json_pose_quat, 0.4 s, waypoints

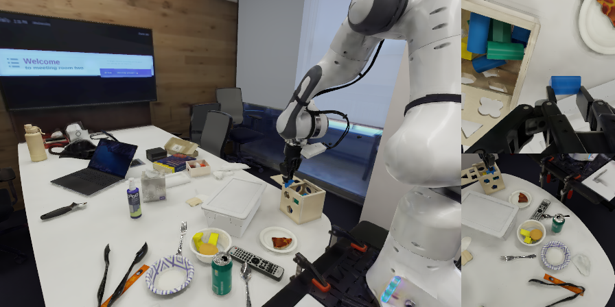R 490 -231 215, 7 0 -100, -3 100 0, 29. Camera -35 572 662, 70 -62 -34, -66 -75 2
{"arm": {"position": [0.490, -0.231, 0.215], "rotation": [0.033, -0.015, 0.999, 0.000], "gripper": 0.029}}

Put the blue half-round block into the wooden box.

{"arm": {"position": [0.503, -0.342, 0.204], "rotation": [0.042, 0.109, 0.993, 0.000], "gripper": 0.000}}
